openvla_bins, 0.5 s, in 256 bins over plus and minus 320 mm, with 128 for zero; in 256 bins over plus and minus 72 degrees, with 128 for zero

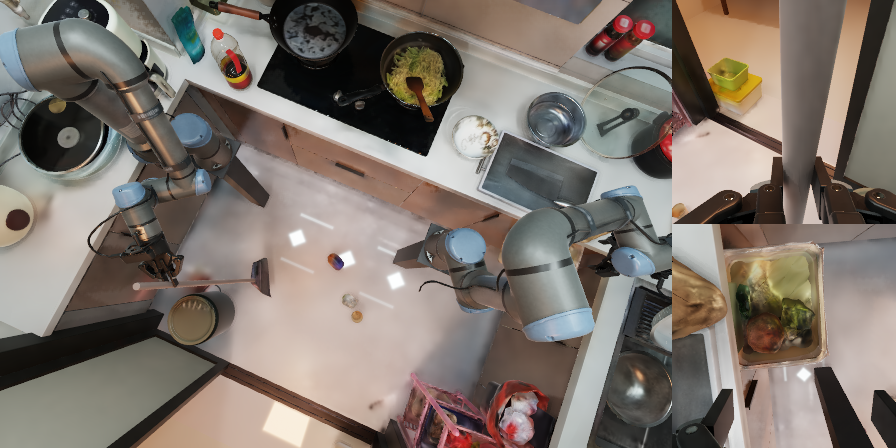R 854 102 1050, 0 15 99, -48 87 -13, 88. L -515 184 995, 16 89 42, -99 16 4, 20. Camera 2030, 0 -15 -99

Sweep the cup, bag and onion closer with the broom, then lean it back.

125 141 135 128 130 138 255 120 125 130 128 130 131 0
